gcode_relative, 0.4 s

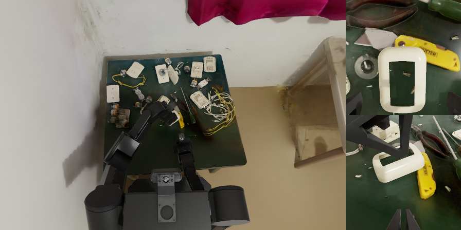R 367 -59 62, 88 19 -43, 21 -98 0, 5. L 483 -15 75, 18 -35 -92, -84 -54 5, 82. Camera 23 -14 1238, 37 -1 -93, -2 -100 0

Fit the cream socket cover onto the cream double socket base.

T1 G91 G1 X-0.5 Y-0.7 Z-0.3 A0.0 B0.0 C0.0 S3.8
T2 G91 G1 X0.2 Y-0.7 Z0.1 A0.0 B0.0 C0.0 S83.3
